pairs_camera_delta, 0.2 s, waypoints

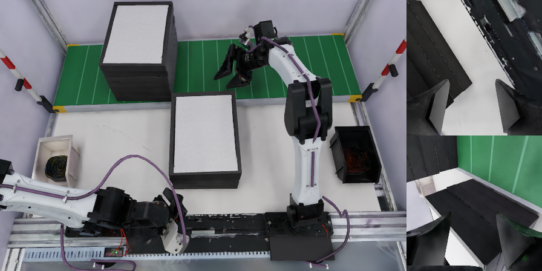R 70 -191 1014, -73 13 68, 68 32 66, 62. L -83 213 876, 63 20 75, -49 85 20, 62. Camera 953, -4 -46 -89

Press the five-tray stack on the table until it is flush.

R: position x=+40 y=-6 z=-53 rotation rx=+9.3 ry=+5.9 rz=+2.7 grip=-11 | L: position x=-32 y=-4 z=+1 rotation rx=-10.8 ry=-4.4 rz=-24.1 grip=-11
